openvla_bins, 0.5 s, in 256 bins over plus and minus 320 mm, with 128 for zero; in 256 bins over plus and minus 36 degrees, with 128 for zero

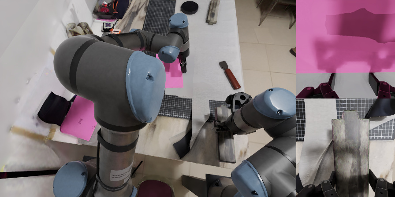R 317 137 629, 6 42 91, 99 10 -11, 66. L 205 -183 873, 27 41 87, 2 -91 42, 70. Camera 742, -6 -41 -91

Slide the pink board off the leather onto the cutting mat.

128 128 128 128 128 128 73 118 129 128 130 132 133 203
